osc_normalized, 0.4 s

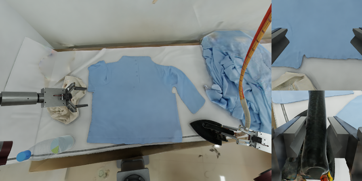R 181 -534 141, 38 64 -66, 91 -38 15, 27. L 436 229 149, 16 -62 -77, -99 -4 -17, 81. Camera 268 -8 760, 29 -7 -95, -9 -99 5

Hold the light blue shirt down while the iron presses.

[-0.040, -0.047, -0.209, 0.097, -0.127, 0.013, 1.00, 0.000, 0.000, 0.000, 0.000, 0.000, 0.000, -1.00]
